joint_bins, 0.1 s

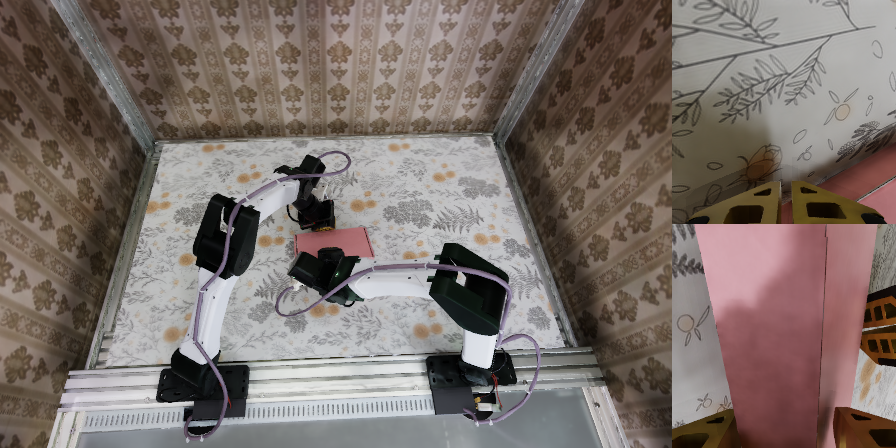R joints 64 107 64 -24 36 -37, 266 10 63, 67 2 -74, 74 4 67, 38. L joints -29 133 103 -48 25 -28, 395 9 23, -5 -45 -89, -6 -89 45, 0. Camera -146 25 935, 52 -3 -86, -5 -100 1

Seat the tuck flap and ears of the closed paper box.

128 128 127 129 128 128 98 128 128 128 128 128 128 0
